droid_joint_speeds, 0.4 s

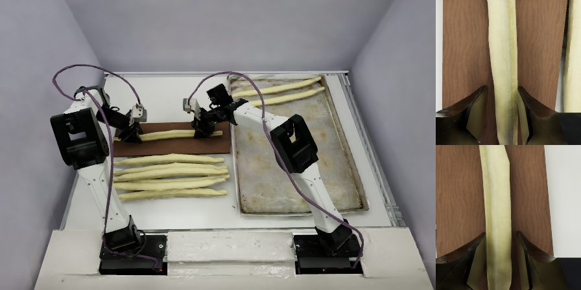R joints 36 143 115 -22 -40 -37, 423 124 35, 1 81 -59, 100 -3 -2, 37. L joints 17 132 103 -75 43 105, 405 338 36, 4 -70 -71, -99 -12 6, 37. Camera -109 45 859, 50 -1 -87, -1 -100 1

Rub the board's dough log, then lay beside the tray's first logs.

[0.00, 0.04, 0.07, -0.05, -0.01, -0.01, 0.57, 0.00, 0.03, 0.04, -0.01, 0.01, 0.00, 0.58]
